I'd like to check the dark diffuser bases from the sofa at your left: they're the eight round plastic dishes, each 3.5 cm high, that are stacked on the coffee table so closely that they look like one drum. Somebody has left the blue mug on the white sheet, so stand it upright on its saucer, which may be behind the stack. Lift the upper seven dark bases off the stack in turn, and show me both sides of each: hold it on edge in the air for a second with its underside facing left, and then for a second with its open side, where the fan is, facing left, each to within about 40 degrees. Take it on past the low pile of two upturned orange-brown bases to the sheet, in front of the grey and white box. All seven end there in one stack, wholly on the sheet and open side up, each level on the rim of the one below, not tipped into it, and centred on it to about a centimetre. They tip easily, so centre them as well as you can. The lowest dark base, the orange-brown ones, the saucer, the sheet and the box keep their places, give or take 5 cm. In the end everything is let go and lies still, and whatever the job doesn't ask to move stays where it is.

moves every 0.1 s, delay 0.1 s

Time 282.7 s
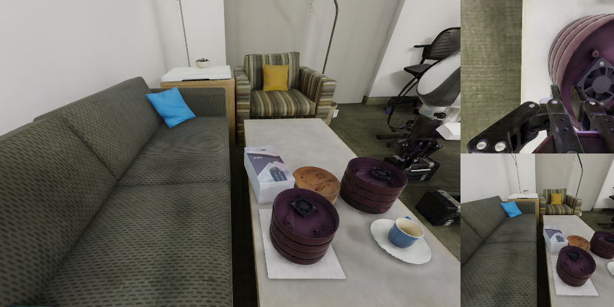C533 R640601373493600499400493500018e632458285

hold
R499506499
R499511499
R498515499
R499514500
R499513502
R500512503
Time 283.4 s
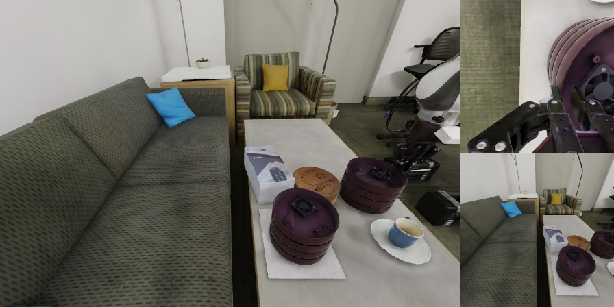C533 R640604372493600498400493500018e632460286

R500512504
R500512504
R500512503
R500511503
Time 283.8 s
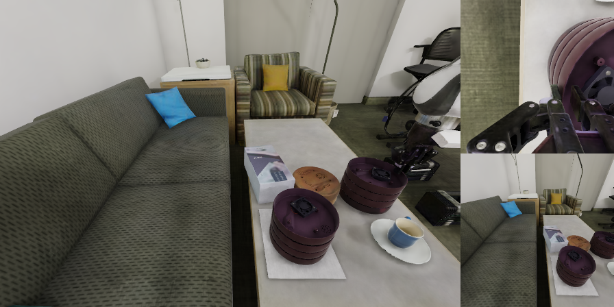C533 R640607372493600498400493500018e632463286

R500508503
R500505504
R500503504
R500502503
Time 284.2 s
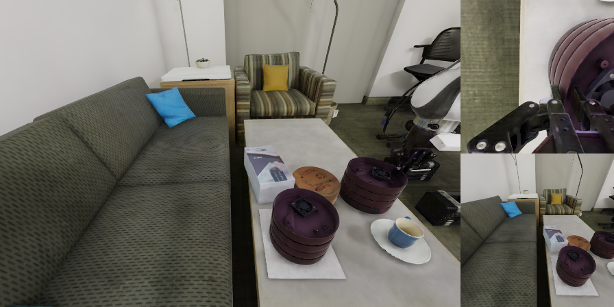C533 R640609372493600498400493500018e632465286

R500502503
R500502502
R500502502
R500502501
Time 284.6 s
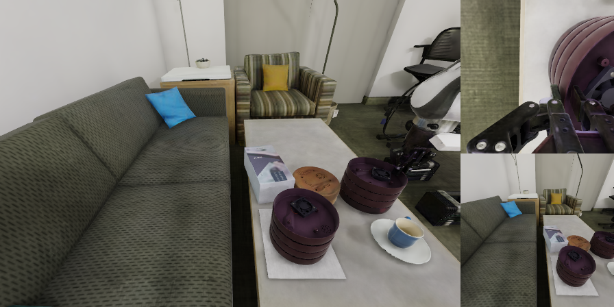C533 R640609372493600499400493500018e632465286

R500501501
hold
hold
hold
R500500501501501500483
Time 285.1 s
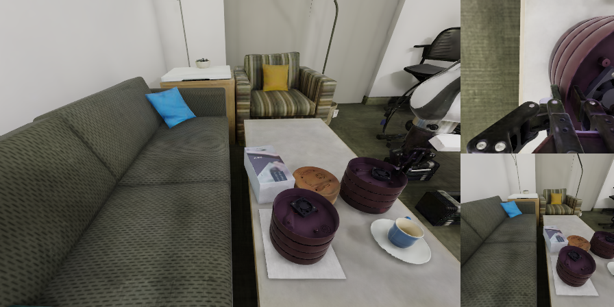C533 R640609372493600499400493500018e632465286

R500500501501501500483
R500500500501501500486
R500500500500501500495
hold
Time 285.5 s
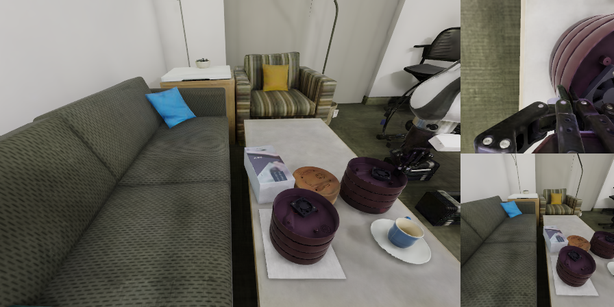C533 R640609373493600499400493500004e632466286

hold
hold
hold
hold
hold
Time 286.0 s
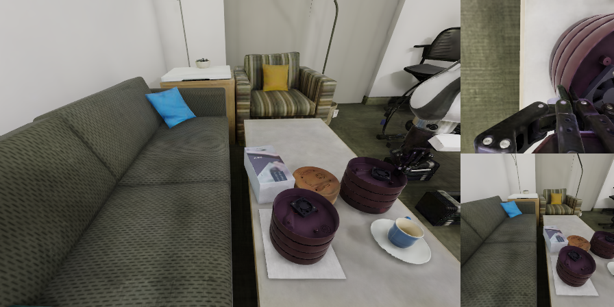C533 R640609373493600499400493500004e632465286

hold
R498487499500500502497
R495475498499500504497
R490461496499500509497
R485449493498500514497
R481442487496499518497
R478439482495497521497
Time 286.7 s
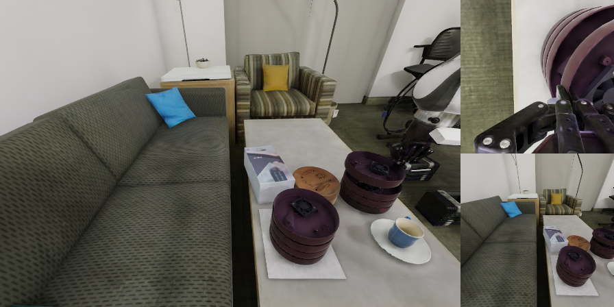C533 R637601375486599501401486503004e635460285

R474440479495497523497
R471442477495496525497
R468444476495496526497
R467445476496496526497
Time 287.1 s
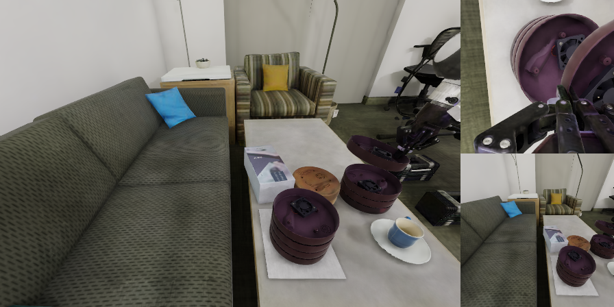C533 R630588372465594497406465504004e643450283

R466446477496496526497
R466447477497496526497
R465448477497496526497
R464448478498497525497
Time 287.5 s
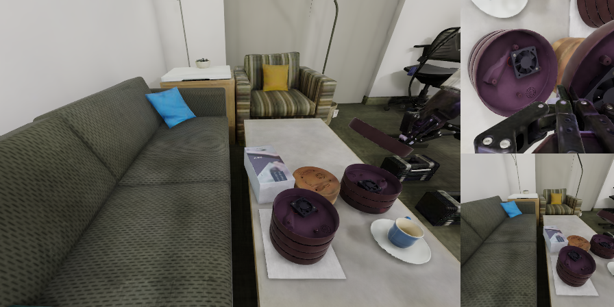C533 R620576368444582493417444506004e650446280

R463448478498497525497
R463448478498497525497
R463449478498497525497
R463449478499497525497
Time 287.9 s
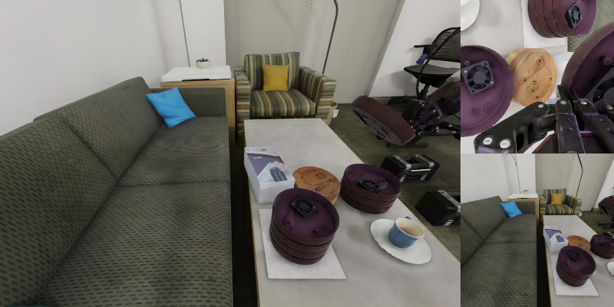C533 R610565364427567491432427509004e655444277

R463450479499497524497
R462451479500498524497
R463454479500498523497
R463456480500498522497
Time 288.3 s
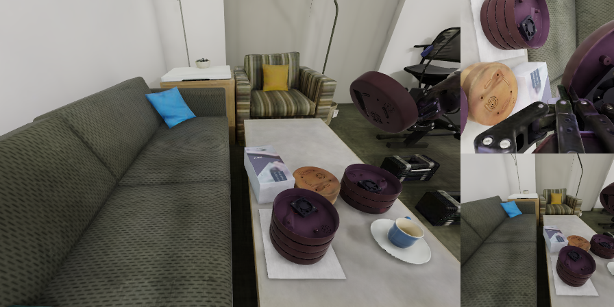C533 R598555360414550489449415512004e658443276

R475465484501498516497
R486474489502498511497
R494480493503498507497
R498482494503498506497
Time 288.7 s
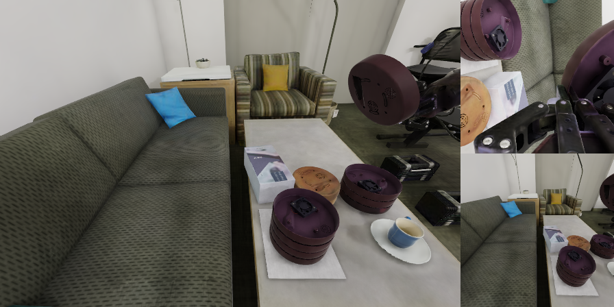C533 R593551357410542488457411513004e660443275

R498483495503498506497
R498483495503498506497
R499486496502499504497
R500490496
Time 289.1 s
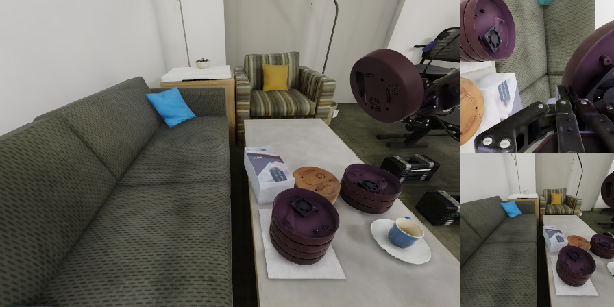C533 R592548357408538488461409511004e660442274

R500494497
R500496497
R500498498
hold
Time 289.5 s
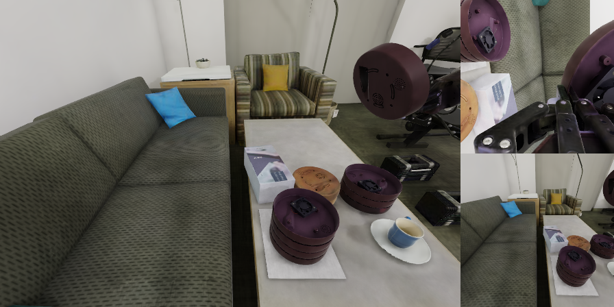C533 R592546356408537488462408511004e661442274

hold
hold
R501503501
R501503501
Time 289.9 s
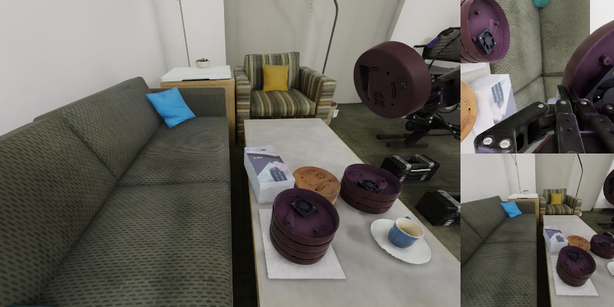C533 R592546356408537488461408510004e661441274

R501503501
R501502501
R500502501
R499502501
R499501501
R499501501
R499501501
R499501501
R499501501
R500501502
R500501502
R501501502
R501501502
R503511503501501495497
R505520505502501490497
R506532505503501483497
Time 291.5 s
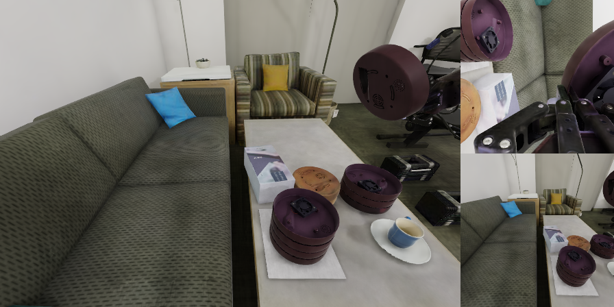C533 R593549357409541490458410511004e659441274

R507538503504500478497
R508540501504499474497
R509539498504499471497
R510535497504499470497
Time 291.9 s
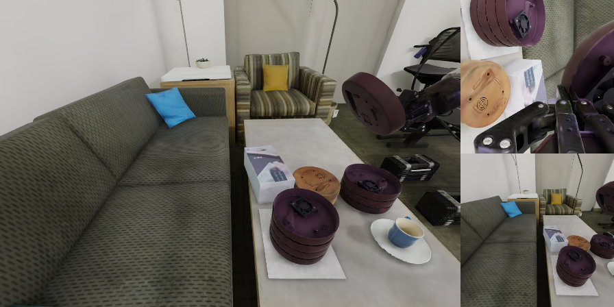C533 R595561361420560495440421508004e653439277

R510531495503500470497
R509527494502500471497
R508524494502500471497
R507521494502500471497
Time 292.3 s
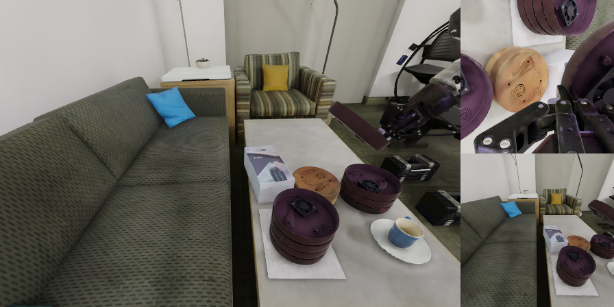C533 R597571363441580500420441506004e642435278

R506519494503501471497
R504516494503501471497
R503513494503502471497
R501510494503502471497
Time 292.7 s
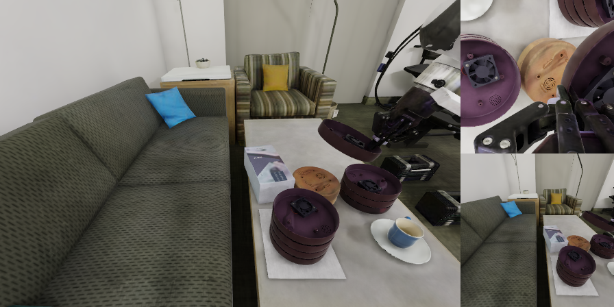C533 R598576364466594505406466506004e626432279

R500508494503502472497
R498506493503502472497
R497505493503502472497
R497503493503503472497
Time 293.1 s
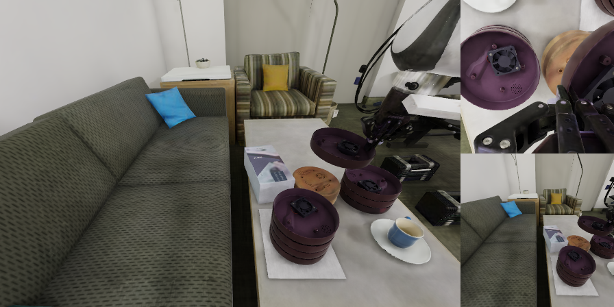C533 R597577365494599510401493509004e606431276

R496503493504503471497
R496505494504503471497
R497507493503502471497
R498508494502503470497
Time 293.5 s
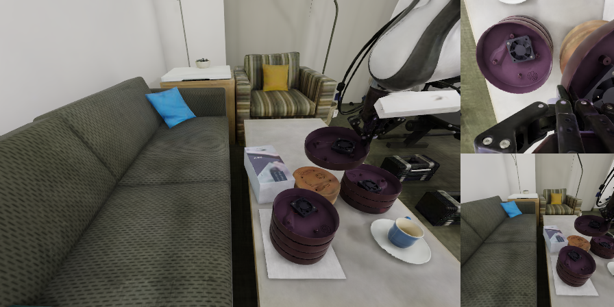C533 R593572365520597516403518514004e584433268

R500506497502503469497
R499503501503503468497
R498502503503503468497
R498499504504503467497
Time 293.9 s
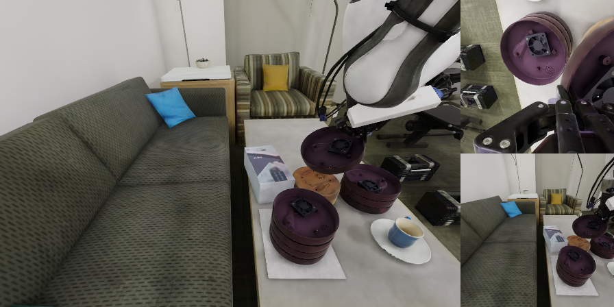C533 R588568364545588518411542519004e568440258

R498498505504503467497
R498495506504503466497
R498493507504503466497
R498491508505503467497
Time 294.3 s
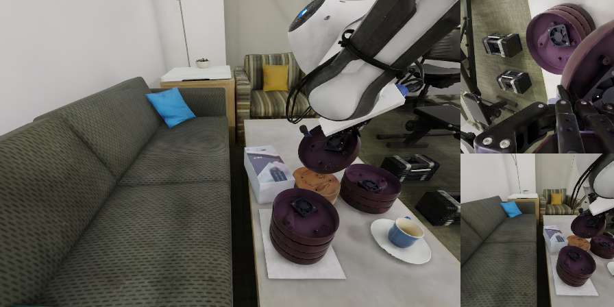C533 R583562363567572518426563525004e559451251

R498490508505503467497
R504497508504502475497
R509505507502500482497
R515510506501500488497
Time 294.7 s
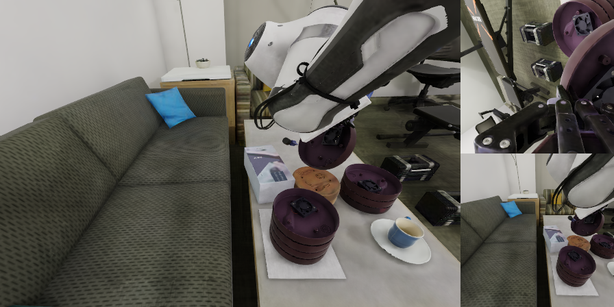C533 R578557364580556519441575530004e556461249

R518510504500500490497
R518509503499501492497
R517509501498501492497e508511511
R514510501499500494497
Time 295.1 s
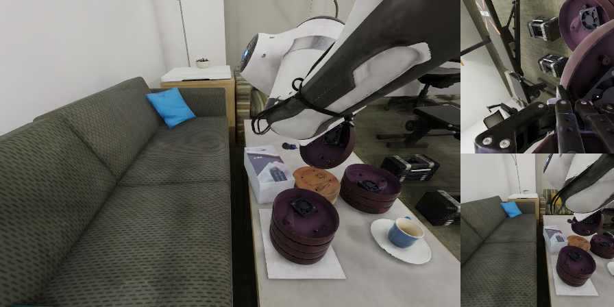C533 R580557365584551519445578530004e557465250

R508510501499500497497
R503506500
R499502499
R497499498
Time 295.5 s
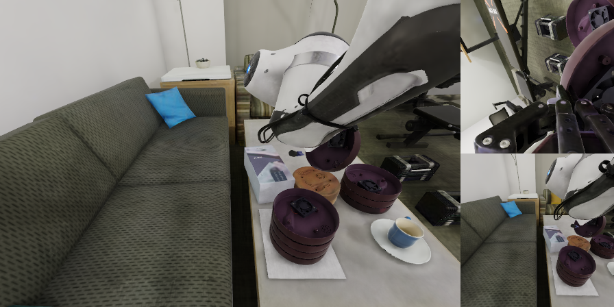C533 R583560366585549519448580530004e558467252

R497498498
R499499497
R500499497
R501499497
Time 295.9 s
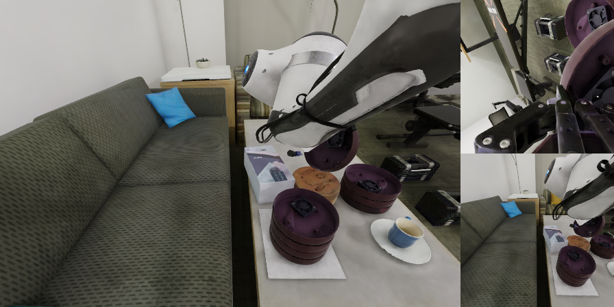C533 R582560366585549519448580530004e558467252

R501499498
R501499498
R501498498
R501499498
R501499498
R501499498
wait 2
